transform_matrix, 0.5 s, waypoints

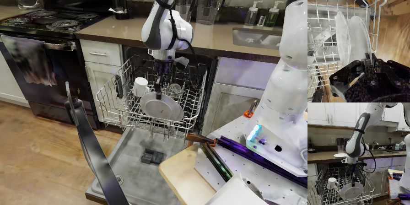R 406 151 -102, -14 20 -97, -63 74 24, 6. Camera -160 548 387, 67 -43 -61, -54 -84 0
matrix: -0.765 -0.629 -0.141 0.406 -0.644 0.739 0.198 0.151 -0.021 0.242 -0.970 -0.102; gripper: 0.006

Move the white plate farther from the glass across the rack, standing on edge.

matrix: -0.771 -0.612 -0.174 0.438 -0.637 0.743 0.207 0.185 0.002 0.271 -0.963 -0.007; gripper: 0.000
